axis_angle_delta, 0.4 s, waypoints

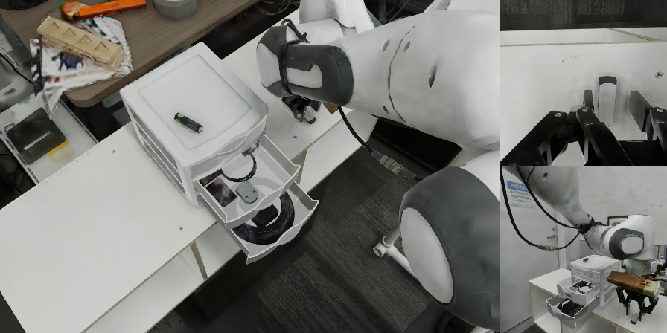R 634 -291 25, -2 1 -100, 1 100 1, 42. Camera 315 141 786, 35 -30 -89, -65 -76 0

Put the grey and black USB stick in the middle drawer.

position: 0.6 -0.3 -1.2; rotation: -0.41 -0.91 0.04 1.4; gripper: 4.2
